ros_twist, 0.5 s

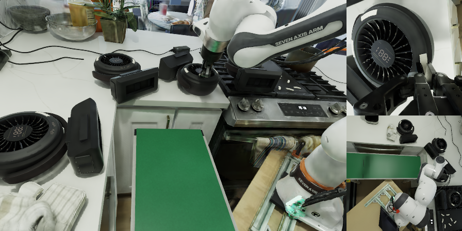R 514 -3 145, 26 -37 -89, -53 72 -45, 11. Camera 180 637 486, 44 -64 -63, -74 -66 15

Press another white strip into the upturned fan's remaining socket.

twist: {linear: {x: 0.000, y: 0.000, z: 0.000}, angular: {x: 0.00, y: 0.00, z: 0.00}}
gripper: {position: 0.000}
